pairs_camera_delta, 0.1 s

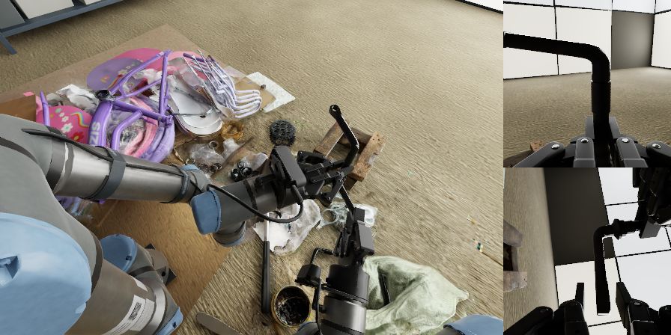R 229 106 515, 29 -86 42, 6 -43 -90, 31. L 198 -1 495, 94 -29 21, 35 78 -52, 15. Camera 779, 1 -56 -83

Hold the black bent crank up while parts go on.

R: position x=+0 y=-2 z=+1 rotation rx=+0.0 ry=-0.1 rz=+0.0 grip=-3 | L: rotation rx=+0.0 ry=-0.1 rz=-0.1 grip=-14
